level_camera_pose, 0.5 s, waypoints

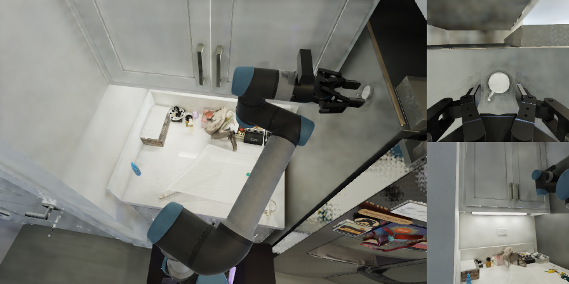R 351 418 408, 99 0 -15, -15 0 -99, 50. Camera 1159, 0 84 54, 100 0 0
R588604352599500485485500401050

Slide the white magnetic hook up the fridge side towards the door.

R590603351599500485485500401050
